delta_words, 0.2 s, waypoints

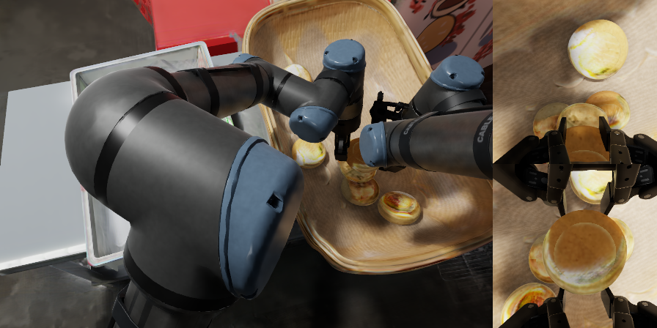R 341 777 405, -8 100 -2, 24 4 97, 48. L 241 777 431, 22 97 -10, 25 4 97, 45. Camera 894, -1 89 45, 100 1 0

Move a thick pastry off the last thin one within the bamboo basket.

R right 1 up 3 away 6 cw 1 tipleft 1 open 1 L right 4 up 6 away 5 cw 1 close 1
